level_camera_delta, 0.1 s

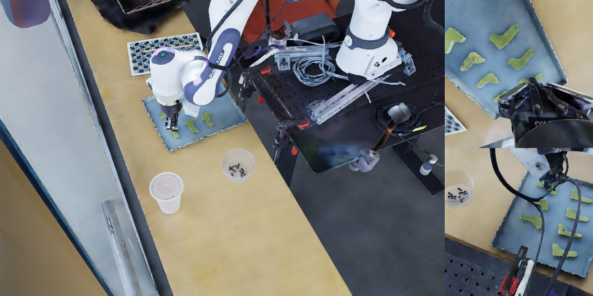R -165 1217 947, 1 100 0, -12 0 -99, 3. Camera 1241, 0 82 58, 100 0 0

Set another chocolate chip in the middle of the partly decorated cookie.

R500500500500500500514
